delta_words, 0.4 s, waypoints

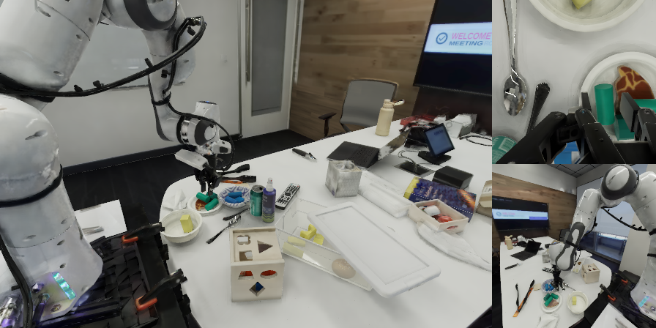R -153 541 849, -7 100 -5, -77 -2 63, 36. Camera 655, 0 45 90, 100 0 0

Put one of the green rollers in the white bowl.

R left 31 down 13 away 68 tipaway 3 tipright 3 close 1
